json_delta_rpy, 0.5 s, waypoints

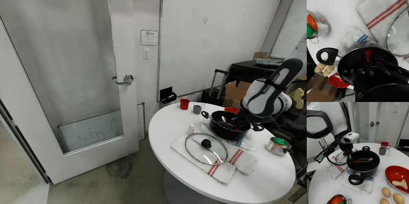R 528 -84 94, 10 -8 -99, 53 85 -1, 16. Camera 344 731 605, 71 -53 -47, -59 -81 3

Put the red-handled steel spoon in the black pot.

{"arm": {"position": {"x": 13.4, "y": -5.0, "z": -45.0}, "rotation": {"roll": 0.0, "pitch": -1.0, "yaw": -0.8}, "grip": 0.00}}
